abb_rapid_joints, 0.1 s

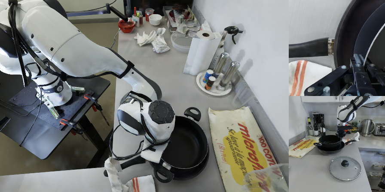R joints -12 36 7 -95 -7 132 37, 682 -73 96, 0 0 -100, 63 77 0, 5. Camera 733 -277 778, -27 54 -80, 90 44 -1
MoveAbsJ [-12.2,36.4,7.0,-95.4,-6.6,132.0,37.2], vmax, fine, tool0;
g_MoveTo 5.2;

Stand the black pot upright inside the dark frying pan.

MoveAbsJ [-12.2,36.8,6.9,-96.3,-6.7,133.3,37.3], vmax, fine, tool0;
g_MoveTo 0.0;
